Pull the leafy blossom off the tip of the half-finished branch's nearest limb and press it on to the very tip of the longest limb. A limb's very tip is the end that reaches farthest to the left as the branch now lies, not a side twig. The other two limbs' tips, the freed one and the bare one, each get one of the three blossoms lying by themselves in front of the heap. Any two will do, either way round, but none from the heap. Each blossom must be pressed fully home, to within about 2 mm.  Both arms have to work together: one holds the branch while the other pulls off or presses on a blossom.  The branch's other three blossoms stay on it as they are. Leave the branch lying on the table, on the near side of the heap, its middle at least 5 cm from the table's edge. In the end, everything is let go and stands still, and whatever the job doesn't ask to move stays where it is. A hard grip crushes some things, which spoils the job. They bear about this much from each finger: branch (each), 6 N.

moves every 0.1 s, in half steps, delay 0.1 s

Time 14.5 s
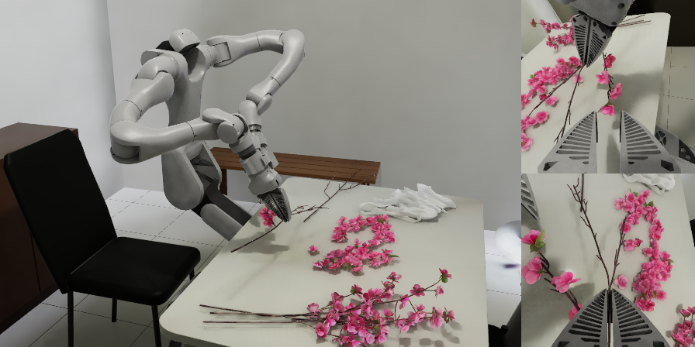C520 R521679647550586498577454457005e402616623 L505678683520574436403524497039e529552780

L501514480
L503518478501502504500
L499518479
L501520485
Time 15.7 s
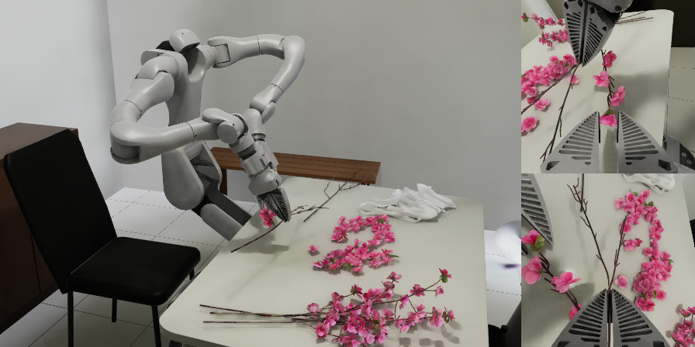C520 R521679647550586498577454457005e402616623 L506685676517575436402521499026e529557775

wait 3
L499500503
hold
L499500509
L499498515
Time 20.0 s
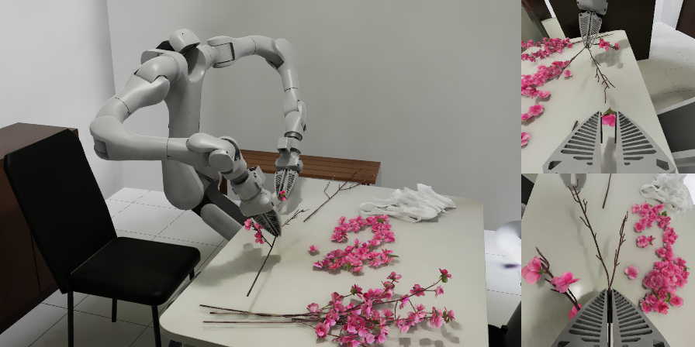C520 R513685633547584527587461469005e390614625 L519687709483561423407517534023e522565823

L503506497498504501500
L502506495
L502506495498504501500
L503506497
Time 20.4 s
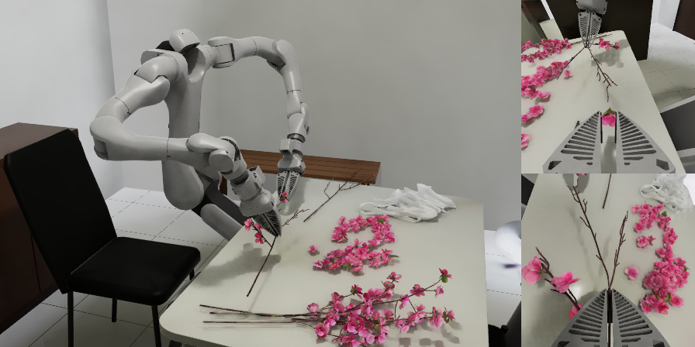C520 R513685633547584527587461469005e390614625 L520688708481561423408517535023e523566821

L505506496499504503500
L501504497
L498502494
L495502491
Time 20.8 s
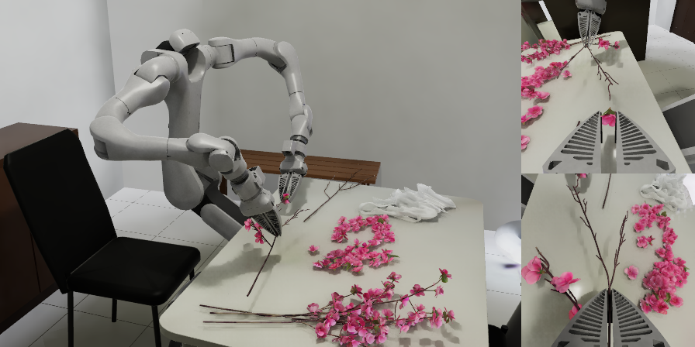C520 R513685633547584527587461469005e390614625 L521689707479560423409516537023e524568819

L497500491
L499502496
hold
hold
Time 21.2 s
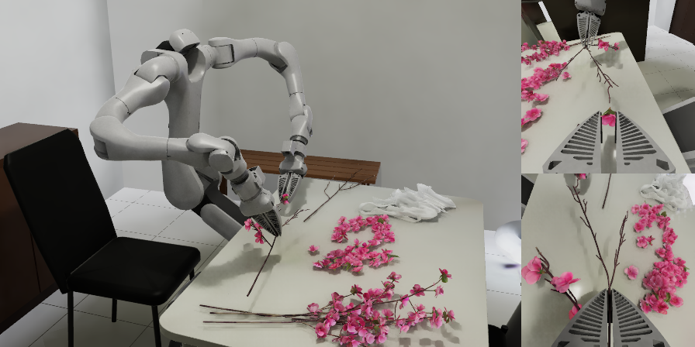C520 R513685633547584527587461469005e390614625 L520689706479560423409516537023e525568818

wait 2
L499502496
L498504494
L493502492
L493502492
L494500494
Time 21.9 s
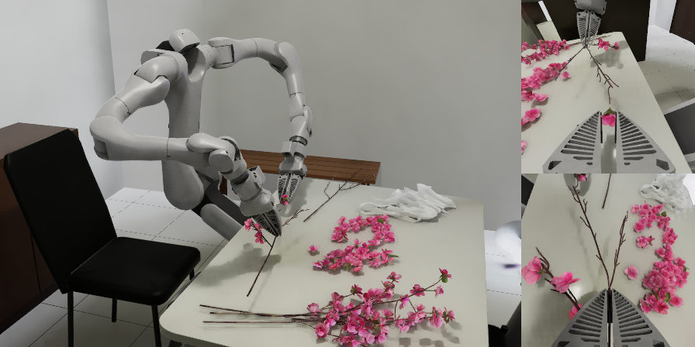C520 R513685633547584527587461469005e390614625 L520689705479560423409516537023e525568817

L494500494
L495498491
L495498493
L495500493502502499500
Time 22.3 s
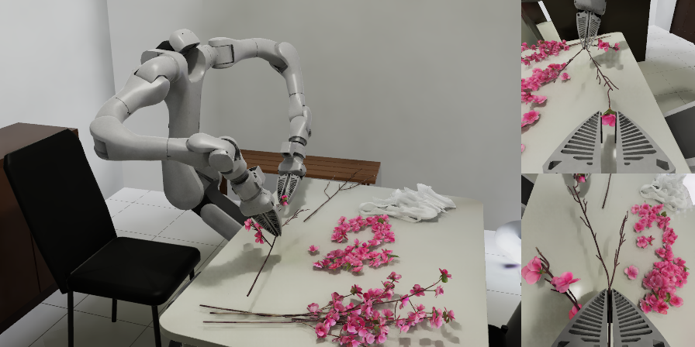C520 R513685633547584527587461469005e390614625 L519689703479560423409516537023e525568816

L495500491
L497498491502504499500
L497496492
L497496492
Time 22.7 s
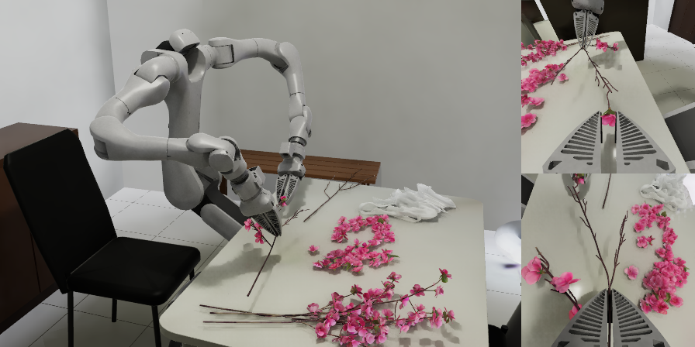C520 R513685633547584527587461469005e390614625 L518689702478561424409516539023e526568815

L497498492
L497498492
L497498492
L497498497
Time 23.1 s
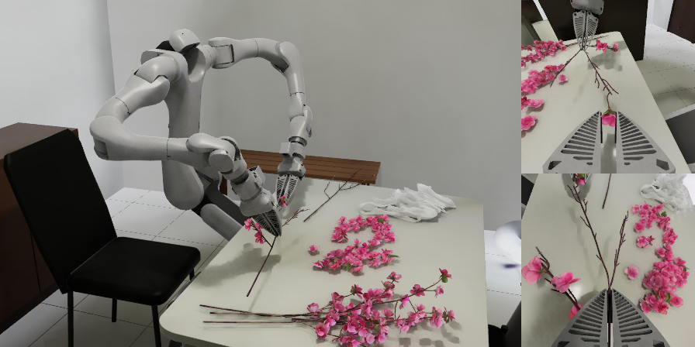C520 R513685633547584527587461469005e390614625 L518689701478561424409516539023e526567814

hold
hold
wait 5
L500500500500500500514
L500500500500500500514
